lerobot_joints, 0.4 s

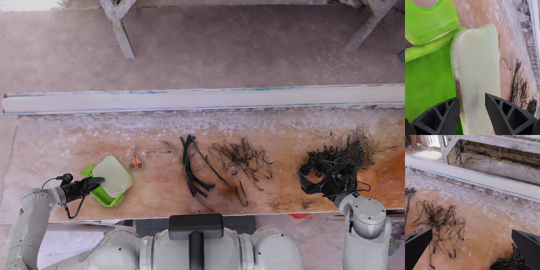R joints 11 57 -5 -129 56 33 48, 255 -410 281, 74 31 -59, 38 -92 1, 89. L joints 155 -21 -124 -88 -109 53 -28, 272 398 68, 42 -65 -63, 34 -53 78, 35. Camera 42 -8 1271, 33 -2 -94, -3 -100 1
{"right_j1.pos": 10.6, "right_j2.pos": 56.6, "right_j3.pos": -5.4, "right_j4.pos": -129.5, "right_j5.pos": 55.6, "right_j6.pos": 32.5, "right_j7.pos": 48.2, "right_grip.pos": 99, "left_j1.pos": 155.1, "left_j2.pos": -21.1, "left_j3.pos": -123.9, "left_j4.pos": -88.1, "left_j5.pos": -109.1, "left_j6.pos": 53.5, "left_j7.pos": -28.1, "left_grip.pos": 39}

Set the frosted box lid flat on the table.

{"right_j1.pos": 10.6, "right_j2.pos": 56.6, "right_j3.pos": -5.4, "right_j4.pos": -129.5, "right_j5.pos": 55.6, "right_j6.pos": 32.5, "right_j7.pos": 48.2, "right_grip.pos": 99, "left_j1.pos": 149.4, "left_j2.pos": -9.3, "left_j3.pos": -99.9, "left_j4.pos": -74.2, "left_j5.pos": -108.8, "left_j6.pos": 40.2, "left_j7.pos": -59.8, "left_grip.pos": 0}
